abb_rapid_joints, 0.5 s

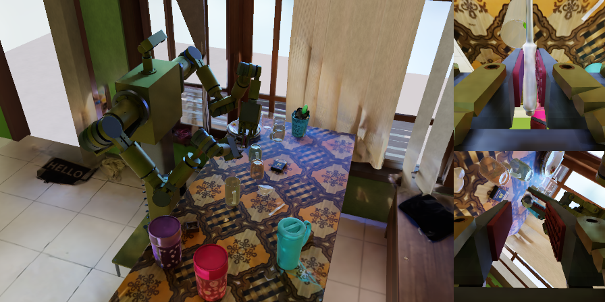R joints -54 93 -111 108 64 -96 28, 452 -51 342, 0 87 -50, -51 43 75, 31. L joints -136 -114 118 -95 -35 121 -152, 451 42 297, 0 -50 -87, 100 -1 0, 10. Camera 909 -1476 1345, -28 78 -56, 94 34 0
T_ROB_R: MoveAbsJ [-54.2,93.1,-111.3,108.0,64.1,-96.0,27.6], vmax, fine, tool0;
T_ROB_R: g_MoveTo 30.9;
T_ROB_L: MoveAbsJ [-136.4,-113.6,118.4,-95.2,-35.0,121.1,-151.5], vmax, fine, tool0;
T_ROB_L: g_MoveTo 10.3;

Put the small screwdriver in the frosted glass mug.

T_ROB_R: MoveAbsJ [-56.0,95.0,-114.3,107.1,60.7,-93.3,26.8], vmax, fine, tool0;
T_ROB_R: g_MoveTo 34.0;
T_ROB_L: g_MoveTo 0.0;
